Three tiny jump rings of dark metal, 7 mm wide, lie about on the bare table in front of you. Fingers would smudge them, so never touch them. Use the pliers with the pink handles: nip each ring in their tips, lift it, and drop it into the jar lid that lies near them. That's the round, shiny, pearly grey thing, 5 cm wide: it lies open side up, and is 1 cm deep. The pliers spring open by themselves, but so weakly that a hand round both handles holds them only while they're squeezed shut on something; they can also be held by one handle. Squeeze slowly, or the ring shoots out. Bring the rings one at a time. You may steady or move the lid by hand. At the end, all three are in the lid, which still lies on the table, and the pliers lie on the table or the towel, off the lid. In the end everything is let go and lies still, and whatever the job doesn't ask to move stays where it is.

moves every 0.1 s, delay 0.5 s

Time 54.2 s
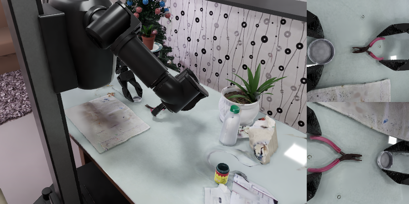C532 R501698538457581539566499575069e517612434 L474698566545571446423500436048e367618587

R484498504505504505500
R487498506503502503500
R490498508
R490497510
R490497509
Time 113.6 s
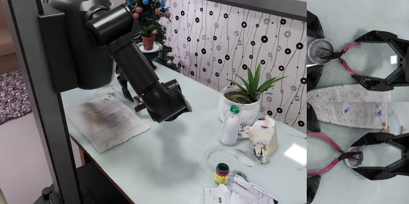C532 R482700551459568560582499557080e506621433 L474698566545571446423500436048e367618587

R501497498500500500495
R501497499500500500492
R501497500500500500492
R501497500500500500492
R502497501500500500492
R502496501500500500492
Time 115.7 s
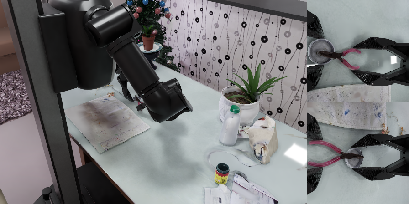C532 R482699550459568560582499558051e507620432 L474698566545571446423500436048e367618587

hold
R501495499
R502489499
R504490495499500499500
R505491494499499499500
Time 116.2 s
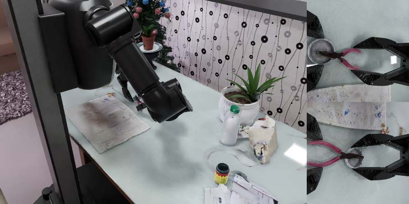C532 R482699550458568560582499558051e507620432 L474698566545571446423500436048e367618587

R505494492499499499500
R505494494499499499500
R504495494499499499500
R504495495499499498500
R503496495498499498500
R501496497
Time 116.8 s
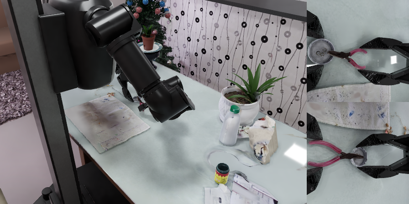C532 R485698547460571558582500557051e508618430 L474698566545571446423500436048e367618587

R500496497499499499500
R500497496
R499496498499499500500
R498497498
R498497500499499499500
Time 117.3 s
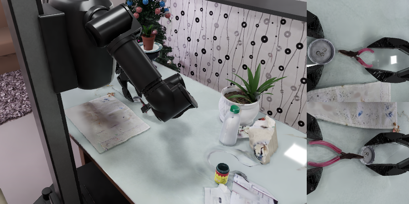C532 R489697543463575555582499557051e510616428 L474698566545571446423500436048e367618587

R498498499498498498500
R497497500498498498500
R496497501498499499500
R495497501498499499500
R496497501499498499500
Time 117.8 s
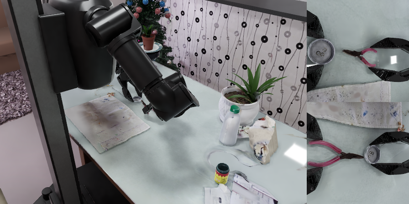C532 R491698540464578552582500557051e511615427 L474698566545571446423500436048e367618587

R495497502499498499500
R496498502
R494496503500498500500
R496498501499499500500
R496498501499499499500
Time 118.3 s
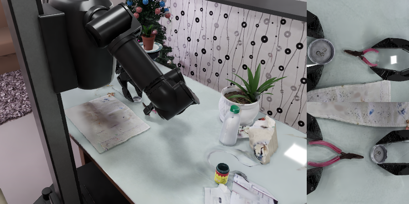C532 R493699538467582547582500557051e512615429 L474698566545571446423500436048e367618587

R496498501499499499500
R497499500498499499500
R497499500
R497500500
R497501500
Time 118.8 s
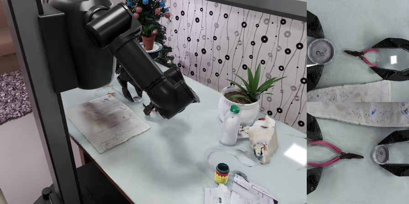C532 R493699538469584544582500557051e513615430 L474698566545571446423500436048e367618587

R497502500
R497502500
R497501500
R497501500
R497501500
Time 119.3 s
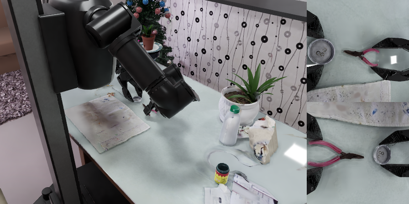C532 R493699538470585543582500558051e513615431 L474698566545571446423500436048e367618587

R497501500
R497501500
R497501500
R497501500
R497501500
R497501500
R497501500
R497501500
R497501500
R497501500
R496501500500499500514 L500500500500500500514
R496501500500499500505 L500500500500500500505
R495502501500499500513 L500500500500500500509
R495503502500500501509 L500500500500500500505
R495505502500500501520 L500500500500500500511
R495506501500499501515 L500500500500500500509
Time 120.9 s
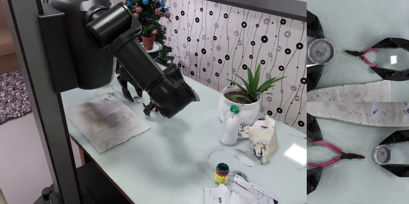C532 R493699538470585543581500558052e513615431 L474698566545571446423500436049e367618587

R493507501499499500523 L500500500500500500511
R493507501499500500517 L500500500500500500507
R494500498499500501511 L498495502
R498491496 L496489504
R499488498 L496491505
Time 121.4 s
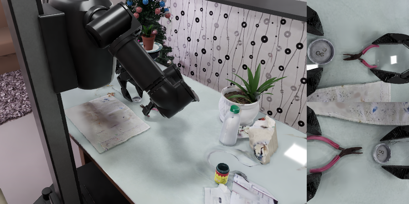C532 R493700539470585543581499558073e513615432 L474698566545571446423500436061e367618587

R502487500 L496491505
R503485498 L495489505
R504483498 L495487507
R503483498 L494488507
R502488500 L496492504
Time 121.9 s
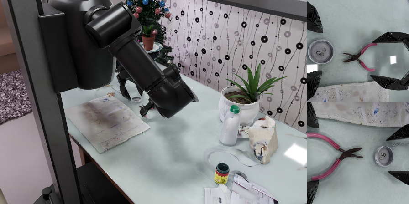C532 R492701538470586541582501558093e513616433 L474696567545571446423500436070e366616588

R502488499 L496492504
R503486497 L495490505
R505484497 L494488507
R504483497 L494488507
R504483497 L494488507
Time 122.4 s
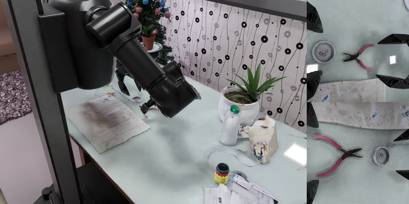C532 R494696536470586541582501558093e514613430 L472690570545571446423500436070e363613590

R502488499 L496493505
R501494502 L498498502
R499496502 L498500499
R499496502
R499496502
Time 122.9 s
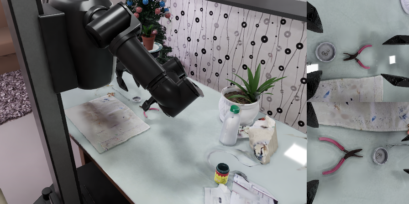C532 R495690533470586541582501558093e515610427 L470684572545571446423500436070e360610592

R499497502
R500498502
R500498501
hold
hold
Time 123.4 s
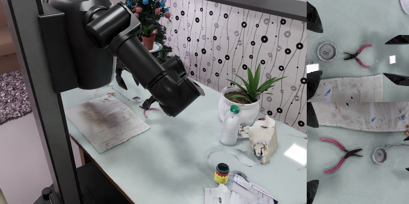C532 R496688533470586542582500558093e516609426 L469683573545571446423500436070e359608593

hold
hold
hold
hold
hold
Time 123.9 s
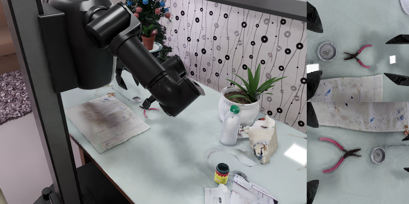C532 R496688533470586542581500558093e516609426 L469683573545571446423500436070e359608593

hold
hold
hold
hold
hold
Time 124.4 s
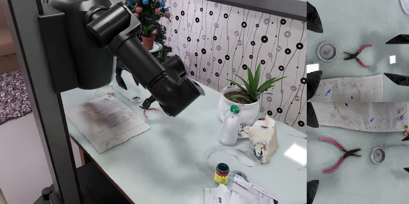C532 R496688533470586542581500558093e516609426 L469683573545571446423500436070e359608593

hold
hold
hold
hold
hold
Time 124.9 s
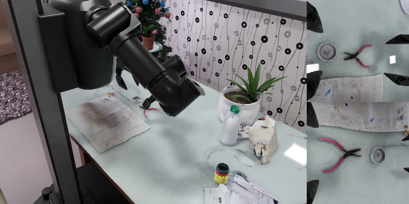C532 R496688533470586542581500558093e516609426 L469683573545571446423500436070e359608593

done
